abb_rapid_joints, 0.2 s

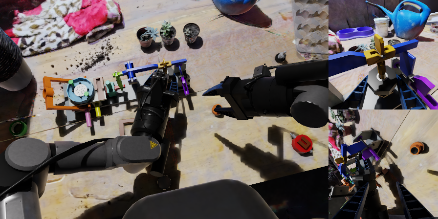R joints -59 -103 65 -127 -105 31 -7, 359 -185 145, 35 53 -77, -63 -47 -61, 55. L joints -74 27 -98 -97 -21 66 -23, 497 -83 71, 88 -40 -26, -41 -91 0, 52. Camera 144 -7 841, 30 -6 -95, -21 -98 0
T_ROB_R: MoveAbsJ [-59.0,-102.6,64.7,-126.9,-105.4,30.7,-7.0], vmax, fine, tool0;
T_ROB_R: g_MoveTo 55.3;
T_ROB_L: MoveAbsJ [-74.2,27.3,-97.5,-96.8,-20.8,66.1,-22.8], vmax, fine, tool0;
T_ROB_L: g_MoveTo 52.0;

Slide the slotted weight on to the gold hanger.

T_ROB_R: g_MoveTo 54.2;
T_ROB_L: MoveAbsJ [-74.4,27.4,-97.4,-97.1,-21.0,66.4,-22.7], vmax, fine, tool0;
T_ROB_L: g_MoveTo 10.4;
